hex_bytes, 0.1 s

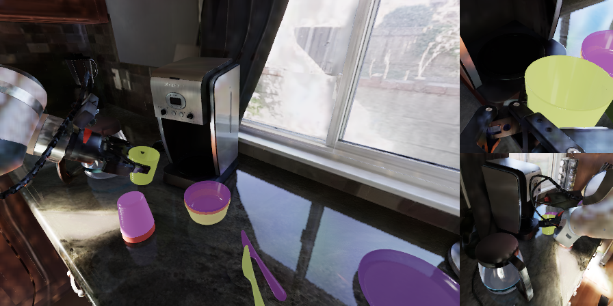R -221 294 498, 77 52 38, 41 5 -91, 73. Camera 426, 0 47 88, 100 -1 0

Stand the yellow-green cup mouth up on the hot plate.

80C7F58588AD86378DA11
